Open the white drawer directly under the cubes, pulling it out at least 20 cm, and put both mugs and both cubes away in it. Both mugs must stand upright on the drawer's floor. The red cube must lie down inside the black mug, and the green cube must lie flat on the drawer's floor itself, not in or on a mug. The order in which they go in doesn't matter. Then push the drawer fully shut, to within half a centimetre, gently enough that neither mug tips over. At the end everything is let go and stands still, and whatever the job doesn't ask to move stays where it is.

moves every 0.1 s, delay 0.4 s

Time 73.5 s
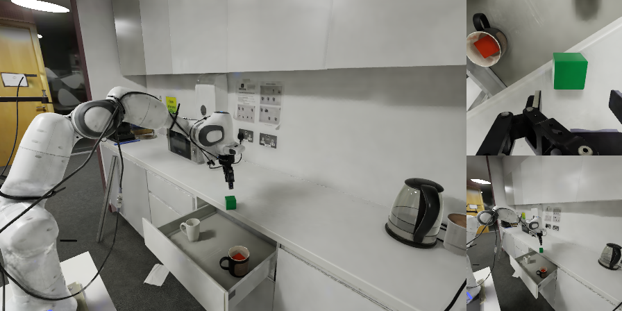C518 R498620491510599505478497597076e397531417

R500499499497502500500
hold
hold
hold
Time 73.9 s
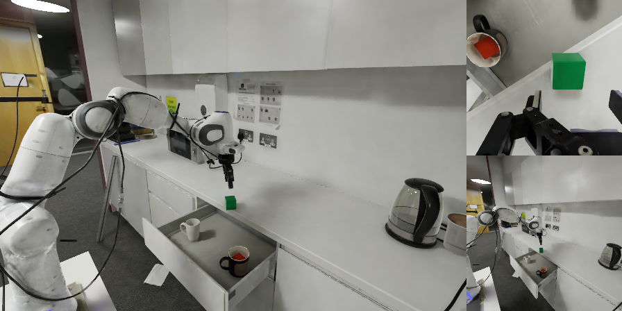C518 R498620491510599505478498598076e397531417

hold
hold
hold
R501514501
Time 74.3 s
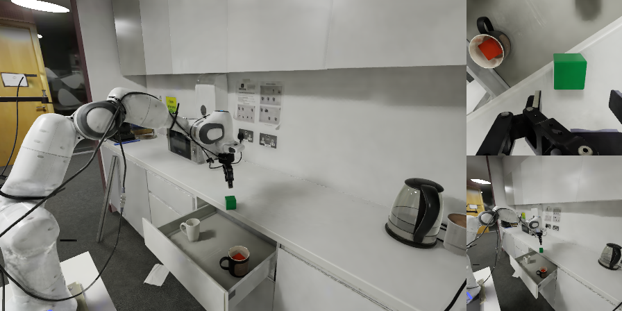C518 R498619491510599502480500598076e397532418

R503529502500498500500
R503531502
R504536503
R504535504502498499500
R503532504503497499500
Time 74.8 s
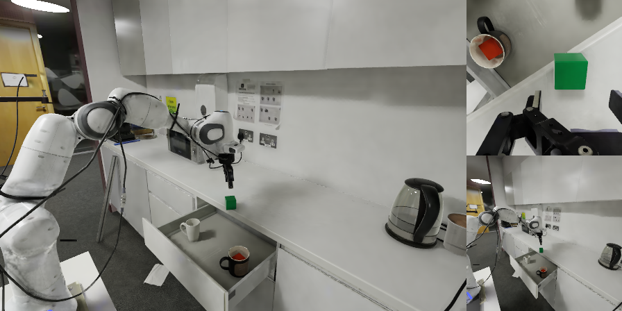C518 R499620491510599501480501598076e398532418

R501529504503497500500
R499521503504497500500
R499517503504498500500
R498514503505498500500
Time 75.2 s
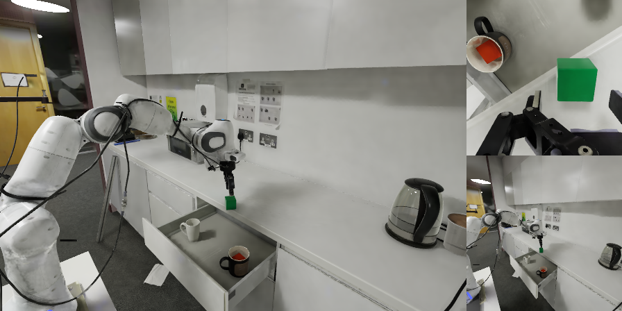C518 R500630490510600498480504598076e400536422

R498513503505498500500
R498513503505498500500
R497514503505498501500
R497514503505498501500
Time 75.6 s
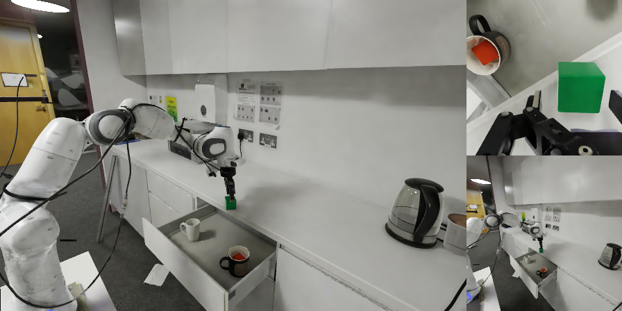C518 R500637491510599497480505598076e401539423

R498513503505498501500
R498510504505498501500
R498507504505498500500
R498504504505498500500
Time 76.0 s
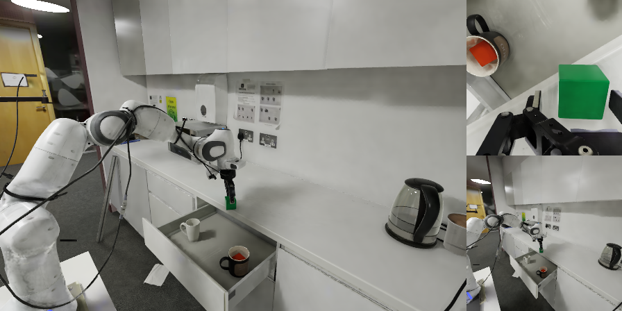C518 R500640490510599497480505598076e401539424

R497503504505498500500
R497503503505498501500
R497503503505498501500
R497502502505498501500
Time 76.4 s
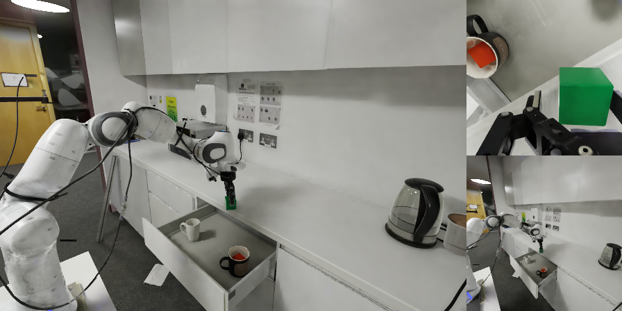C518 R500642490510599497480506598076e402540424

R497500500503499501500
R496498499
R496496499
R497496500
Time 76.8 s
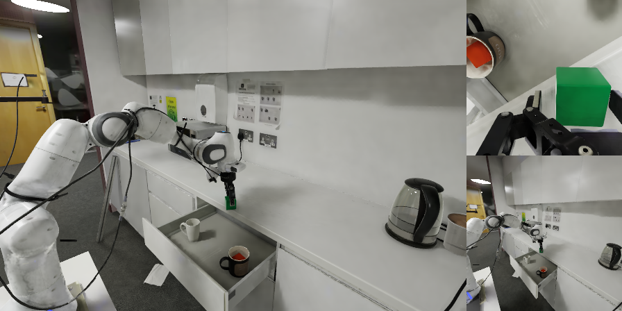C518 R500643491510599499479503598076e402540424

R498498500
hold
hold
hold
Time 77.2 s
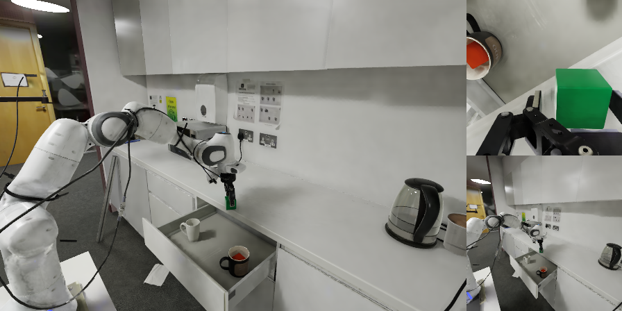C518 R500643491509600501478501598076e402540423

hold
hold
hold
R501501500500500499460
